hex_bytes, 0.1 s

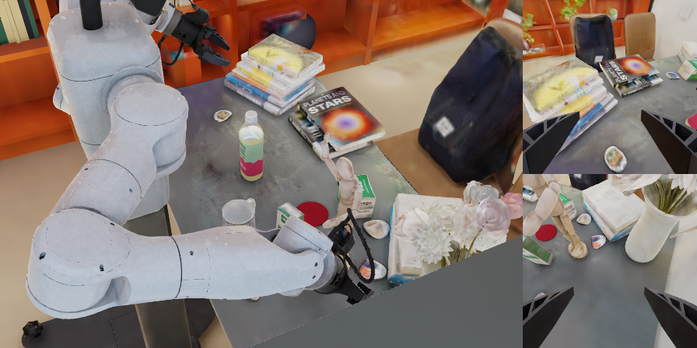R 143 883 637, 39 82 42, 73 -1 -68, 89. L -103 884 1429, 81 58 1, 3 -3 -100, 90. Camera 1090, 0 69 73, 100 0 0

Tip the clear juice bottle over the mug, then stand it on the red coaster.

80080080080080080001D7E584B8057C181982E000
